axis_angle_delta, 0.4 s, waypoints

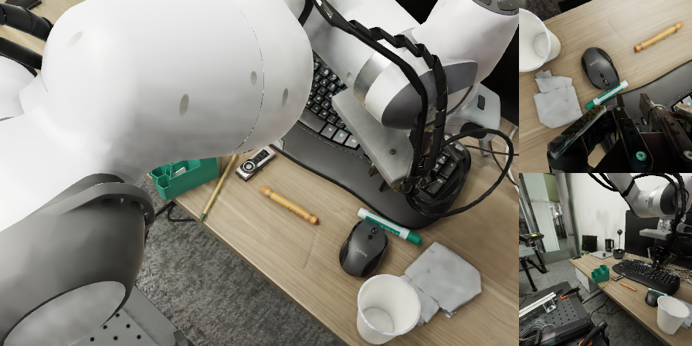R 688 -119 170, -10 8 -99, 29 96 5, 27. Camera 257 -294 873, 37 37 -85, 71 -70 0

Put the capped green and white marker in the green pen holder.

position: 3.2 -5.3 -4.3; rotation: 0.06 0.08 -0.99 38.3; gripper: 2.7
